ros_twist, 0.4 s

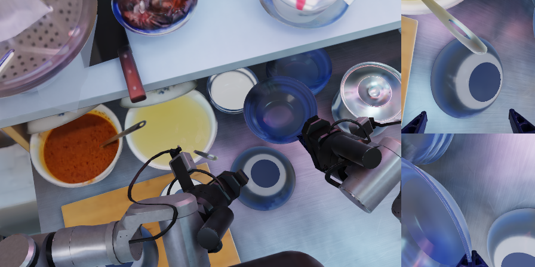R 406 -284 164, 60 2 -80, -78 -22 -59, 3. L 346 -89 174, 45 -41 -79, 21 -81 54, 71. Camera 124 31 1084, 36 -10 -93, -26 -96 0

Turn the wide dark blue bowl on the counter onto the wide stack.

right_twist: {linear: {x: 0.116, y: -0.042, z: -0.022}, angular: {x: 0.10, y: 0.02, z: -0.66}}
right_gripper: {position: 0.000}
left_twist: {linear: {x: -0.002, y: 0.071, z: -0.041}, angular: {x: 0.37, y: -0.07, z: -0.38}}
left_gripper: {position: 0.072}
